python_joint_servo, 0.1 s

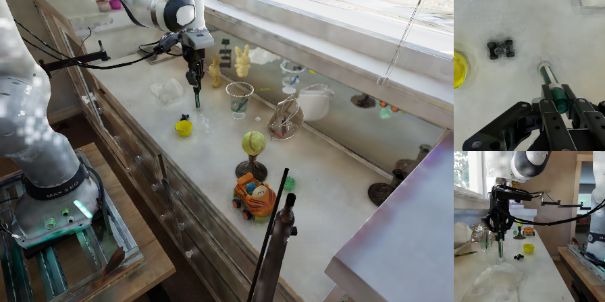R joints -20 5 34 -134 -6 139 69, 497 123 96, 0 -1 -100, 76 64 0, 18. Camera 57 -613 587, 45 57 -69, 79 -62 0
arm.servo_j([-0.353, 0.091, 0.597, -2.343, -0.113, 2.421, 1.212])
arm.gripper.move(0.018)

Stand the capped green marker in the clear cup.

arm.servo_j([-0.362, 0.050, 0.603, -2.332, -0.068, 2.380, 1.174])
arm.gripper.move(0.000)
